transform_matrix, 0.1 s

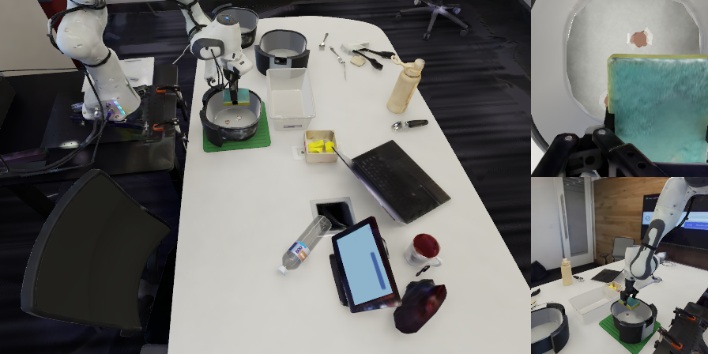R 451 10 166, -1 0 -100, 9 100 0, 71. Camera 443 -1034 1120, 7 55 -83, 99 -13 0
matrix: -0.996 0.091 -0.007 0.451 0.091 0.996 -0.002 0.010 0.006 -0.002 -1.000 0.166; gripper: 0.071

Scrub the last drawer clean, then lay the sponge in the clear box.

matrix: -0.996 0.090 -0.002 0.431 0.090 0.996 -0.001 0.008 0.002 -0.002 -1.000 0.181; gripper: 0.031
